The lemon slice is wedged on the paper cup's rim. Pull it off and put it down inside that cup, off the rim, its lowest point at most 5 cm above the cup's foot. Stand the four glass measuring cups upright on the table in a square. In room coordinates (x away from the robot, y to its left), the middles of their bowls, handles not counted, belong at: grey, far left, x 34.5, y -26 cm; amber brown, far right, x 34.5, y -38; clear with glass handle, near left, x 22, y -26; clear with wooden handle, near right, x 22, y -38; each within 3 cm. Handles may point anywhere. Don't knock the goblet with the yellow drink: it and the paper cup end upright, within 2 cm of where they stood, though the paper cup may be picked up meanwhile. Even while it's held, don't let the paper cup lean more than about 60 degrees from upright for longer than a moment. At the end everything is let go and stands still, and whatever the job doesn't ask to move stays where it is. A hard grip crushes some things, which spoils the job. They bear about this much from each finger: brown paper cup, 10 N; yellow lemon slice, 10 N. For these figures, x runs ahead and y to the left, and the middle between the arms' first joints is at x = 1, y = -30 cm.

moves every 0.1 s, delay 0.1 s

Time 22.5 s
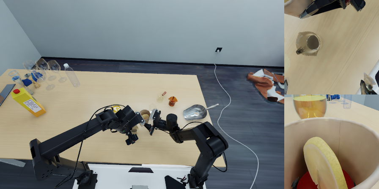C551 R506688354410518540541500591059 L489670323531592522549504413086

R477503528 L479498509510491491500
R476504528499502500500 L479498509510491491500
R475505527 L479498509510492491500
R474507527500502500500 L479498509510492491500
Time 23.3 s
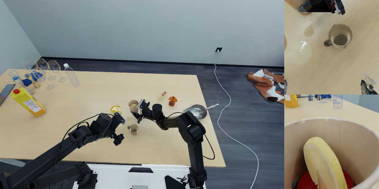C551 R488693375412519544545500589059 L471672327540578549569509428086

R476518522500504500500 L479497508510492491500
R478521521500505500500 L478498508511492491500
R482518517500505500500 L482497507510493492500
R486514512501506500500 L480497507511492492500
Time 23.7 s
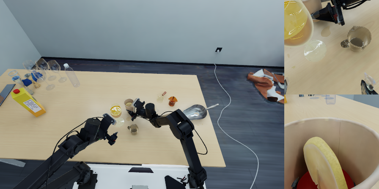C551 R481701383415520548550501587059 L463673329541569560577509437086

R489513510502506501500 L475497507513491490500
R493511507502505501500 L471498507514489489500
R496507504501505501500 L472497508515489489500
R498505502500503500500 L473497507515490490500
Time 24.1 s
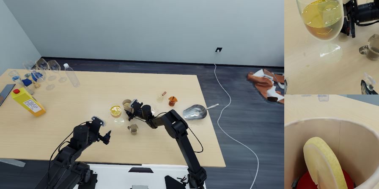C551 R477707387419519555556500583059 L451674331537552577588507453086

R499505501 L473496507515490491500
R500505500499500499528 L473495506516490491500
R500505499499500499528 L473495505516490491500
R501505499499500499517 L477495504514491492500
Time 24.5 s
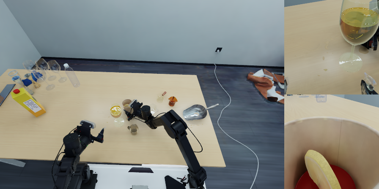C551 R477707387420518556557499582077 L439676333527534590595502470086

R501505499 L481495504512493493500
R506503496 L490494503508496496500
R511501493 L498492501505500499500
R514490490 L501492501504501500500
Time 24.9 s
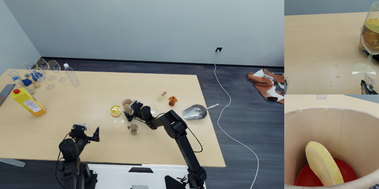C551 R478710386420521556557500582087 L432677334520523595598498480086

R514477490503500502500 L502494501503501500500
R514466490503499502500 L501495501
R513465491 L500495501
R510467492 L499497501
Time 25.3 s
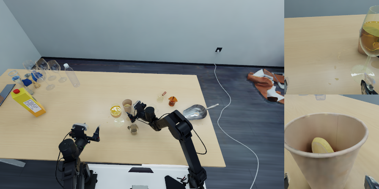C551 R483705382421521557558500581087 L432676334521521595598497479086

R507478493 L500498500
R506485492
R506487493
R505487494
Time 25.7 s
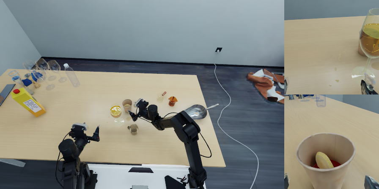C551 R487695380420520557558501581087 L432675334521520596598498479086

R505488495
R504490495
R503491495
R503491496
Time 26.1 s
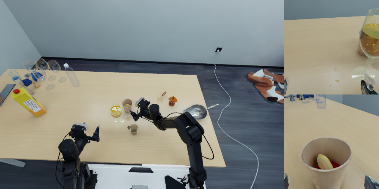C551 R489691379420520557558501581087 L432675334521520596598498479086

R503491496
R503492496
R501494497
R500496498
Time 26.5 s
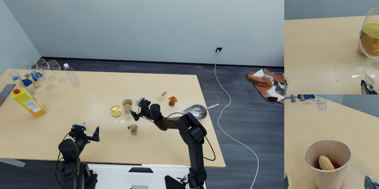C551 R490689378420520557558501581087 L432675334521520596598498479086

R500497498
R500497498
R499496498
R499497498
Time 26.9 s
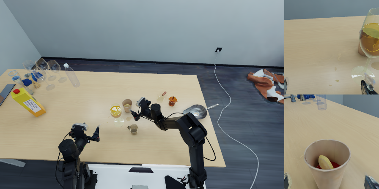C551 R490689378420520557558500581087 L432675334521520596598498479086

hold
hold
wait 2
R504501489499500499500
R508501477498500498500
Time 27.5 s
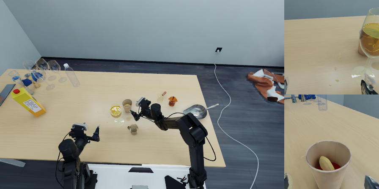C551 R491689377420520556557500582087 L432675334521520596598498479086

R511500469498500497500
R514500468498501496500
R512502473498501496500
R512503473497501496500
